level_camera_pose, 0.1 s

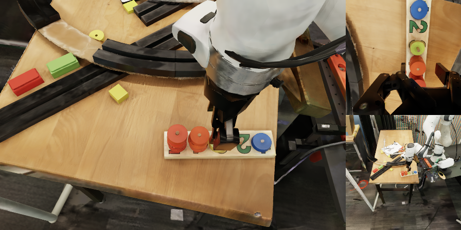R 73 447 211, -3 100 1, -1 1 -100, 53. Camera 544, 0 89 46, 100 0 0
R518612303497600501499501400053

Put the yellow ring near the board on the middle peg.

R513603302500600500501500400054
